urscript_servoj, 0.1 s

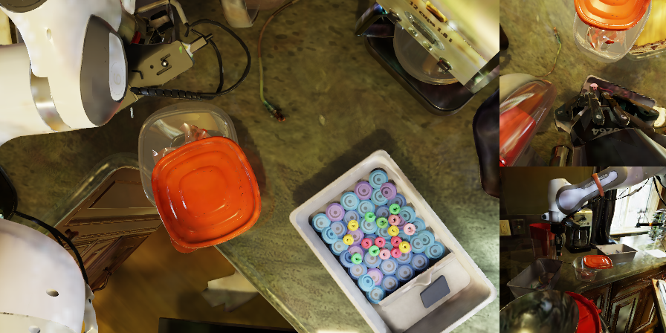R joints 12 21 -5 -95 0 119 -25, 665 84 141, 2 -2 -100, -54 84 -3, 13. Camera 468 -213 999, 5 16 -99, 6 -99 -16
servoj([0.2078, 0.3749, -0.0851, -1.6639, -0.0039, 2.0836, -0.4331])
rq_move(217)

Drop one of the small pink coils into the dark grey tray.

servoj([0.2248, 0.5261, -0.0618, -1.4595, 0.0219, 2.0118, -0.3926])
rq_move(255)
